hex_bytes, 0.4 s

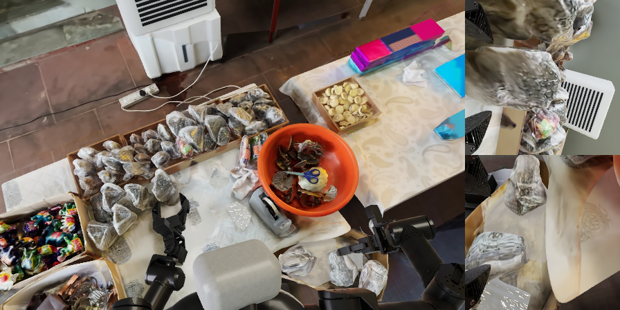R 447 1379 218, -46 88 -9, 87 47 17, 92. L -251 1331 438, -22 26 94, 92 -26 29, 92. Camera 1389, 1 91 42, 100 -1 0

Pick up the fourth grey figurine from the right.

9BA39A54970D9299F60048078058DC800800800002
